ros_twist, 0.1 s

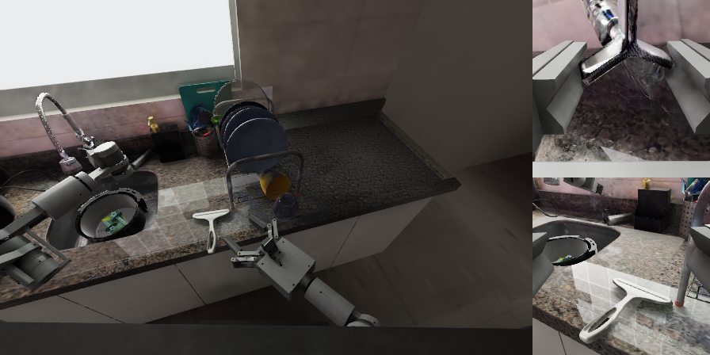R 400 66 221, 67 73 -15, 74 -68 0, 72. L 805 689 141, 64 72 -26, 65 -69 -32, 46. Base. Camera 106 -1 758, 66 0 -75, 1 -100 1

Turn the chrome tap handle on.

right_twist: {linear: {x: 0.000, y: 0.000, z: 0.000}, angular: {x: 0.00, y: 0.00, z: 0.00}}
right_gripper: {position: 0.074}
left_twist: {linear: {x: 0.014, y: -0.001, z: 0.004}, angular: {x: -0.69, y: -0.68, z: 0.27}}
left_gripper: {position: 0.041}
cmd_vel: {linear: {x: 0.000, y: 0.000}, angular: {z: 0.00}}
